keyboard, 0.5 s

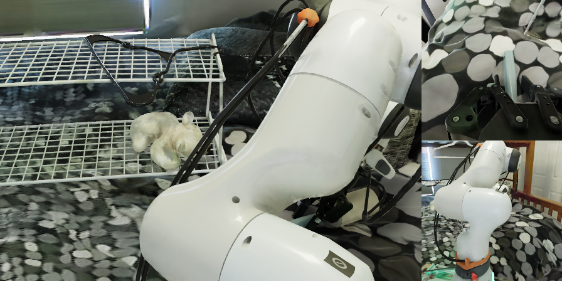R 195 746 990, -57 77 -28, -44 1 90, 44. Camera 1081, 0 49 87, 100 0 0

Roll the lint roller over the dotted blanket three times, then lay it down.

> r56 s4 i4 l9 z43
